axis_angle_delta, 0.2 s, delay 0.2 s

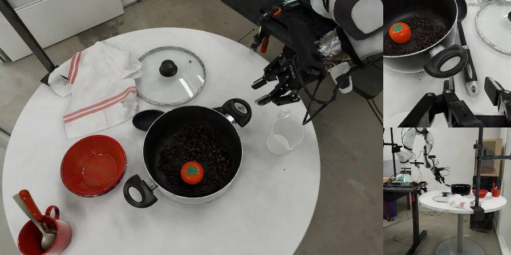R 435 57 128, 55 -43 -71, -64 -77 -3, 48. Camera 819 209 663, -31 -33 -89, -73 69 0

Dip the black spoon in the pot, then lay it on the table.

position: -1.7 -2.5 -2.7; rotation: -0.19 0.07 0.98 8.8; gripper: 4.8
